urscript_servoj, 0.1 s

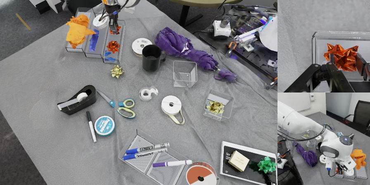R joints -50 62 -1 -65 1 128 -6, 490 -582 33, 0 0 -100, 72 70 0, 41. Camera 902 52 777, -31 -34 -89, -74 67 0
servoj([-0.8652, 1.0884, -0.0100, -1.1421, 0.0130, 2.2399, -0.1074])
rq_move(137)

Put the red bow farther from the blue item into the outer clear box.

servoj([-0.8657, 1.0925, -0.0092, -1.1336, 0.0129, 2.2330, -0.1075])
rq_move(127)
